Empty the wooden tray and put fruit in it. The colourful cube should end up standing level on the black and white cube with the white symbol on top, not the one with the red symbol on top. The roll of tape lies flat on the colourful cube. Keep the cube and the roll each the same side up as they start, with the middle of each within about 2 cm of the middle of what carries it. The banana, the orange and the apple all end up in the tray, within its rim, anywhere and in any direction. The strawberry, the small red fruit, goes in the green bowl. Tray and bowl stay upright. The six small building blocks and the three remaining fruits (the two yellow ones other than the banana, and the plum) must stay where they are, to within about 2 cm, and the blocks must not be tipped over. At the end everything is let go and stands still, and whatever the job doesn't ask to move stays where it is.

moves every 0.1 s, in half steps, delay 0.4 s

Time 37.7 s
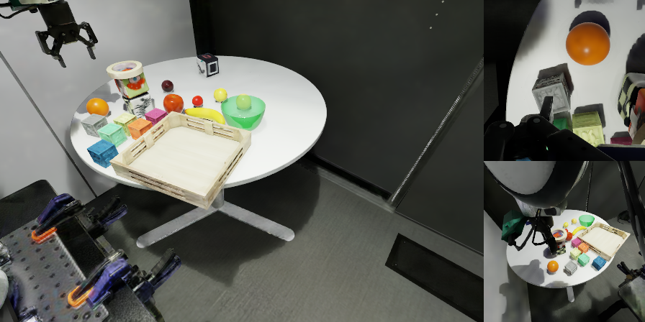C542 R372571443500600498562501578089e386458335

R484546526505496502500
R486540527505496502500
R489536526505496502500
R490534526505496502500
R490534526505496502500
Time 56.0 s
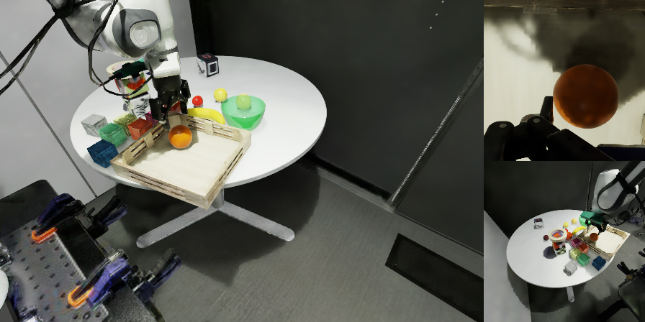C542 R451599404500600500540500591089e412455327

R504478541500442500500
R505480544500442500500
R504484545500440500500
R506486546501440498500
R505490548501442498500
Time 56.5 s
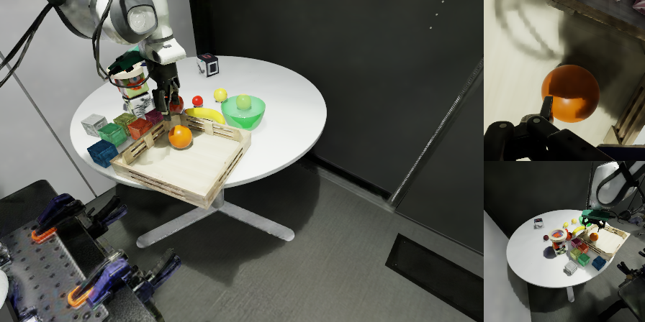C542 R448593408499600500503500600089e412453325

R504492550500442500500
R505496553500442500500
R506500555500442500500
R508504556502442501500
R506506555502442501500
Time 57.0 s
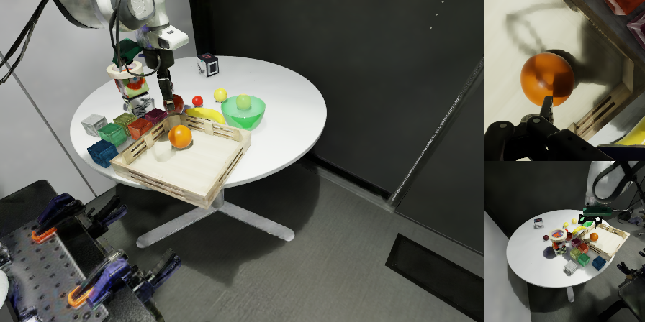C542 R446588414500600500468500595089e412453325

R505506557499442502500
R507506558500442500500
R506506560500442500500
R506506560502442501500
R506508560501442503500
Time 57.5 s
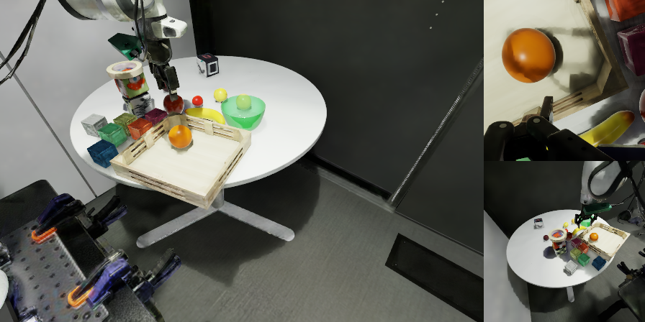C542 R444585420500600500437500578089e413454326

R506508560501442503500
R508508561502442501500
R507508562502442501500
R505508562502442501500
R505508562502442501500
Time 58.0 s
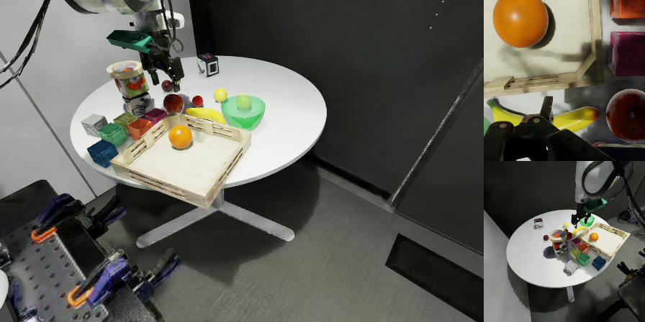C542 R442583427500600499414500551089e415457329

R505510562502442501500
R505510562502444501500
R507512562501444503500
R506514564501444503500
R506516564502444501500
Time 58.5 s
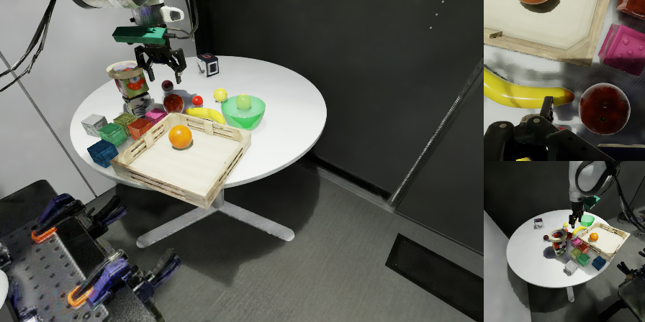C542 R440582434500600499402500518089e416460332

R508520561502448501500
R510520552502458501500
R513524545503474503500
R513526541504484502500
R513528539504490502500
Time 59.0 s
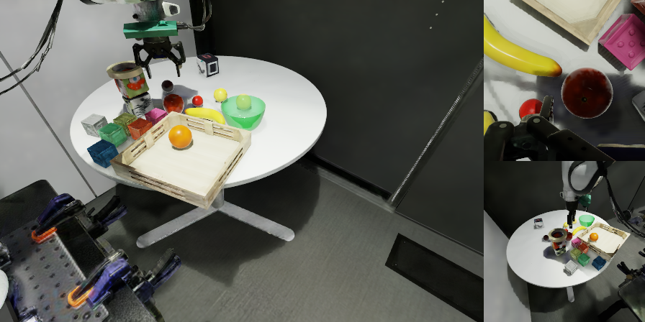C542 R438581441500600498401500483089e418465335

R512530536502492501500
R510530537502494501500
R511526534
R510522531
R510518526
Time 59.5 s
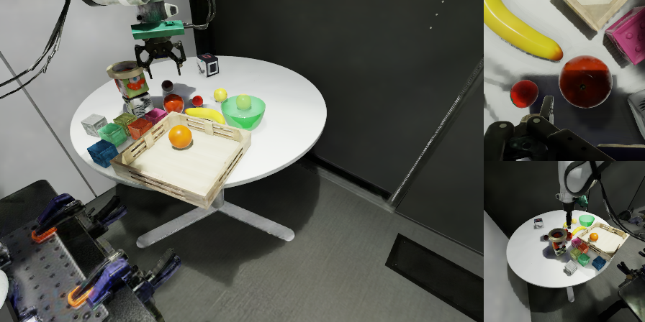C542 R437583446500600498405499469089e419469338

R512516523
R513514521
R513514521
R512514518
R507512514
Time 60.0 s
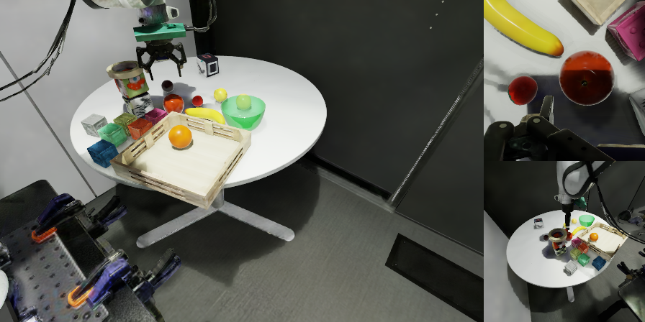C542 R437584447499600498405499468089e420472339

R503506508
R500500504
hold
R499494497
R500496496
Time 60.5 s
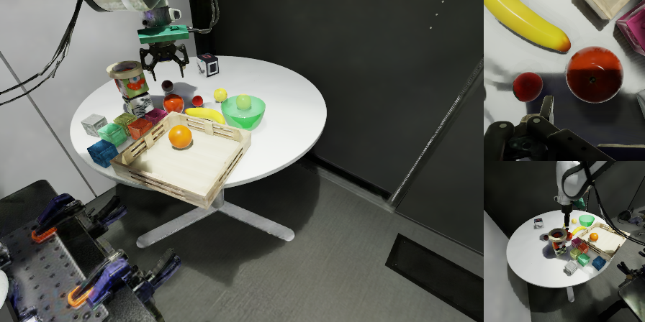C542 R438586450500600499405500467089e420474341

R500498496
R501498494
R501498494
R500498496
R501498494
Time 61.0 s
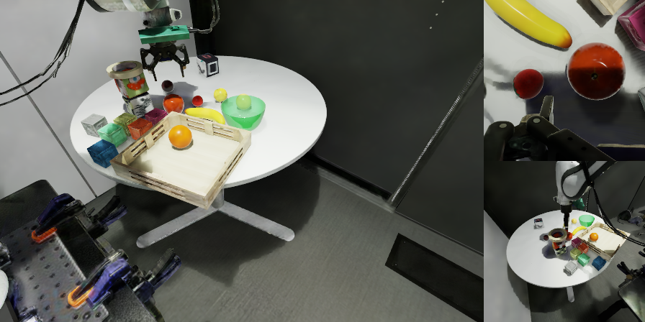C542 R438586451500600499406499467089e421475341

R500498496
R500498496
R500498496
R500498496
R500498496
R500498496
R500498496
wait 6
R498524499
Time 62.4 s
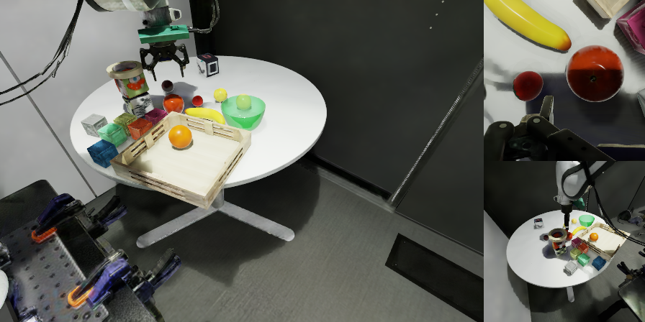C542 R438586450500600499406499467089e421474341

R495548496
R495574496
R498590504
R500578509
R502574516
R503566519
R502560521505502498500
R501552522505502498500
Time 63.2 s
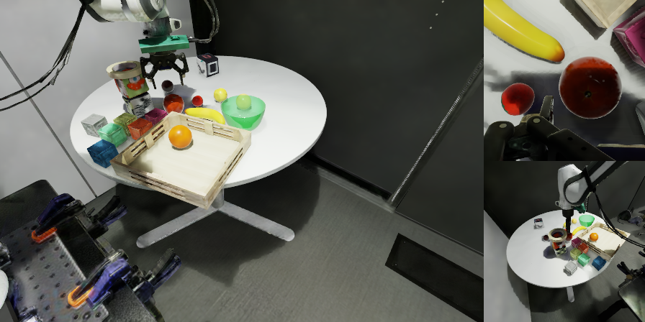C542 R437594447499600497406498466089e421476341

R503548523504502495500
R503542523504502495500
R502538525504504495500
R503536528503504497500
R503534528503504497500
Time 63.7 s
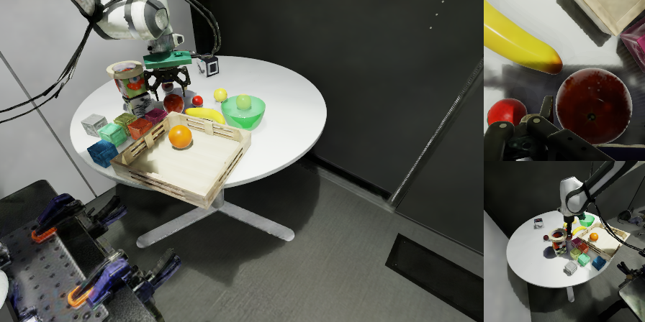C542 R437603446498600497406497466089e423480343

R505536528506504496500
R505534528506504496500
R506528527504504495500
R504522526504504495500
R503518528504504495500
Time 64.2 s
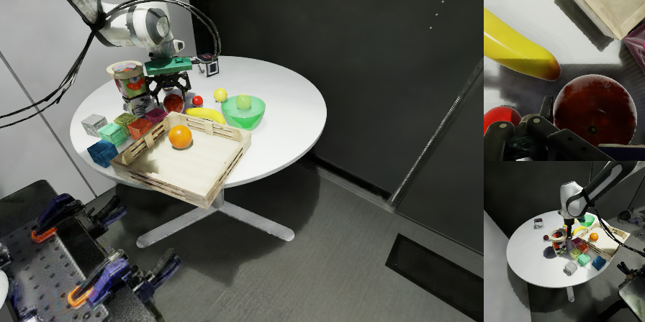C542 R437607445498600497406497466089e423483344

R503516528504504495500
R503516528504504495500
R503516523
R502512516503502499460
R502508510502502501460
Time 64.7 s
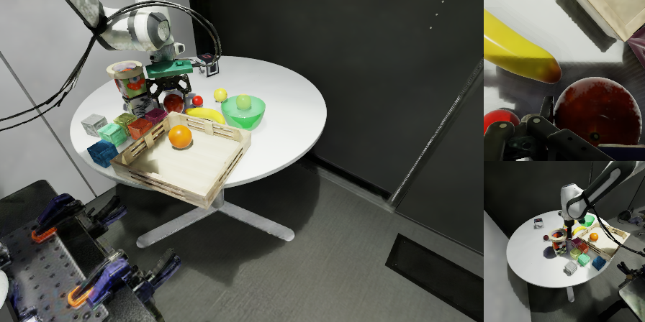C542 R437609445498600498406497466089e423484345

R505502504500502500460
R504498500500500500460
R502500496500500500460
R498500495499500502460
R498500495499500502460
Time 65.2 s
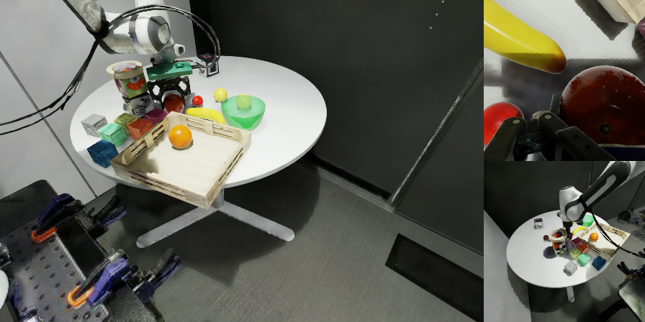C542 R437611449500600500406500467074e422487347

R498500495
R498500495
R498500495
R498500495
R498500495
R498500495
R498500495
R498500495
R498500495
R496500494
R496500494
R495498496
R495500496
R495500496
R495498496
